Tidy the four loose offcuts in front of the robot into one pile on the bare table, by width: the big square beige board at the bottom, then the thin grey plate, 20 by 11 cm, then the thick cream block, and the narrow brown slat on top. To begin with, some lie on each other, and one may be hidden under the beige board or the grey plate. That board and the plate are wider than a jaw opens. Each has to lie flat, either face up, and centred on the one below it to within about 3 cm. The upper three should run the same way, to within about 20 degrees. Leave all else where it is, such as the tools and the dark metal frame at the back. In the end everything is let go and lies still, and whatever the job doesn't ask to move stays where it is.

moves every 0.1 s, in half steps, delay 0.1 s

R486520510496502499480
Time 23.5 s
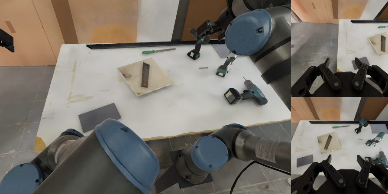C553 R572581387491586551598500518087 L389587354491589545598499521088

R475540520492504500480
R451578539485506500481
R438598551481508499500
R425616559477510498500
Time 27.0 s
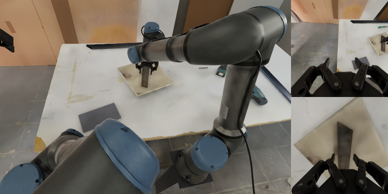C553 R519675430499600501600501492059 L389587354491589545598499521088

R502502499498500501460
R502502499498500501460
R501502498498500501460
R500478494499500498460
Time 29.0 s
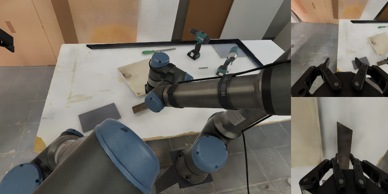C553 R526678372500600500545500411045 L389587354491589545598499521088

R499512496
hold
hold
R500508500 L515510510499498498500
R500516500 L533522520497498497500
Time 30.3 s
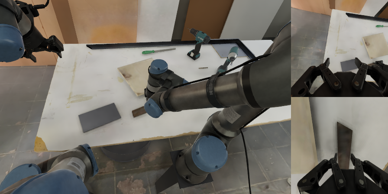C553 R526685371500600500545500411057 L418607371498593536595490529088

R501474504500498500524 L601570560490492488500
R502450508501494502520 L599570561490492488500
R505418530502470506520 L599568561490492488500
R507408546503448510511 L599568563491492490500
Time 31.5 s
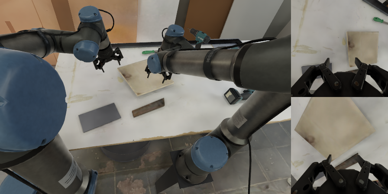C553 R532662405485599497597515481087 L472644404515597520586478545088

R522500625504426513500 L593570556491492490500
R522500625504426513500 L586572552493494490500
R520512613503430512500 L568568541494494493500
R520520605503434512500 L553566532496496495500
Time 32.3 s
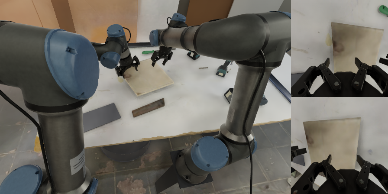C553 R538668442478597487583526549087 L495668418521597514582474552088

R503530516 L510528505
R502512508 L503514503
hold
hold
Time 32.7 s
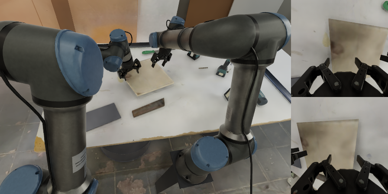C553 R539673445478597487583526549087 L497673419521597514582474552088

hold
hold
L502500499
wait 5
R504500493500502500500 L504502493
R508500485500504500500 L506506486498500499500
R506508486 L507514488
R500516494 L503518495
R496520499 L502520499
R497524497 L502522499
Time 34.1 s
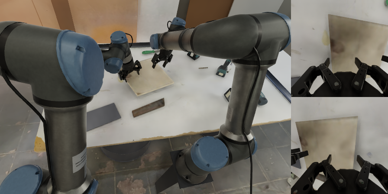C553 R540674443477597488584526548087 L498675418522597514581474552088

R494516495 L504514501
R494512495 L504510501
R494508495 L504506501
R494506495 L505502503
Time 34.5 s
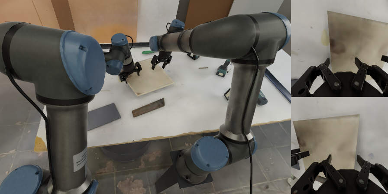C553 R539676443478597488584526548087 L499678418522597513581474552088

R494506493 L506500505
R492504494 L506498505
R493504496 L505500503
R491500496 L507498502
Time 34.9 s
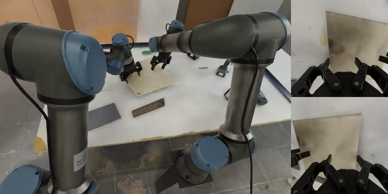C553 R539677442478597488584526548087 L499678418522597513581474552088

R493500496 L507498502
R490500495 L507496502
R491482496 L507478502
R491464496 L506460500
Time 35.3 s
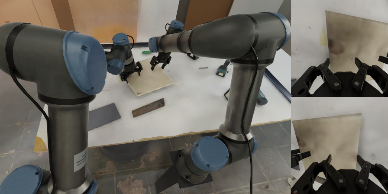C553 R538677442478597488584525548088 L500678418521597513581475552088

R493454496 L507448502
R491458496 L506452505
R491476498 L506470505
R491486498 L506480505
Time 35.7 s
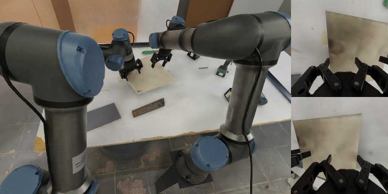C553 R538671442478597488584525548088 L500672418521597512581476553088

R491496498 L505488503
R491496496 L505490503
R491496496 L505490503
R491496496 L505490503
R491498496 L505490503
R491498496 L505490503
R469494492 L485488500
R447492488 L465486495
R413490481 L432484488
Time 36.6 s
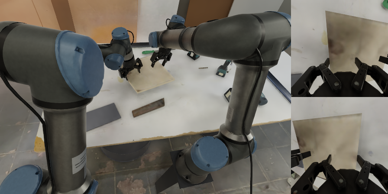C553 R536670442478597488584525548088 L498671418521597513581476553088

R400490477 L418484484
R384490473 L403484480
R381490472 L401486481
R379494470 L396488480
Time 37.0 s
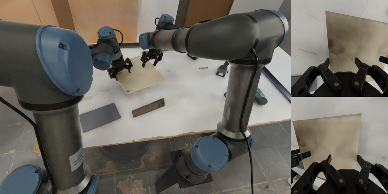C553 R520669438479597488584525548088 L482670415521597512581476553088

R380496472 L398492479
R380502472 L398496479
R380504472 L398498479
R380506472 L399500481
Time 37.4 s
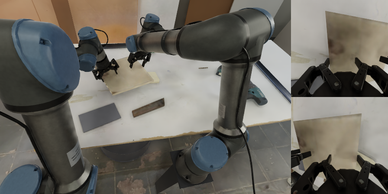C553 R501668434478597488584525548088 L462670410521597512581476553088

R380508472 L398502479
R379510470 L398504479504500499500
R379510470 L398504479
R381514472 L401508481
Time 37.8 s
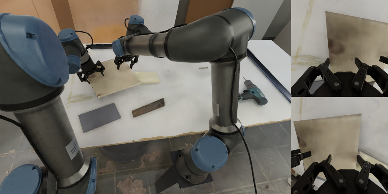C553 R481670430478597488584525547088 L442671406521597513581476553088

R384516473 L403510482
R405530475 L425526484
R424540480 L443536489
R452546485 L470542496
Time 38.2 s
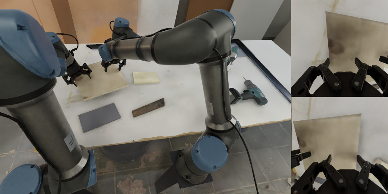C553 R464674426478597488584525547088 L425675403521597513581475553088

R463538488 L483536499
R481520491 L498520501
R485510492 L504508501
R490500493 L507498502
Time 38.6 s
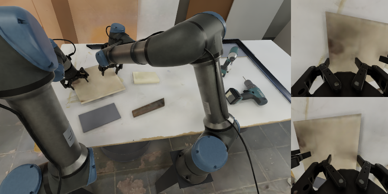C553 R459680426478597488584525547088 L421681402521597514581475553088

R490500493 L507498502
R490500493 L507496504
R490500493 L507496504
R490500493 L507496504
R490498493 L507496502
R490504493 L507502502
R490510493 L507508504
R490516493 L507514504
R490518493 L507516502
R490514493 L509510502
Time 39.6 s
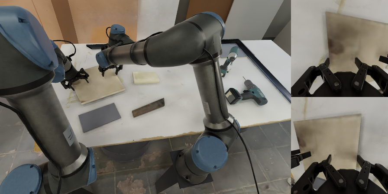C553 R459682426478597488584525547088 L421683402521597514581475553088

R490510493 L509506502
R496506495 L504502499
R504506499 L499504496
R509504502 L494500493
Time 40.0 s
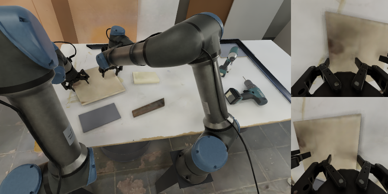C553 R459684426478597488584525548088 L421684402521597514581475553088

R512500505 L488498493
R513478502498500501462 L488474489500500500462
R512454497498500501462 L492454486500500500462
R514434461499500498463 L507436458498502501463
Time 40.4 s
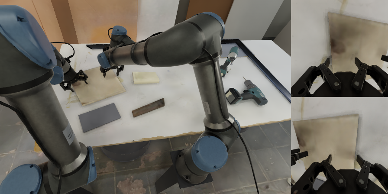C553 R461682426478597487584526548078 L419683400522597514581474552080

R515430429503502497480 L515438437499504502478
R522450388503502495500 L528452404497506505494
R522468375503502497500 L531466393498506507500
R525488364503502495500 L536482381497506505500
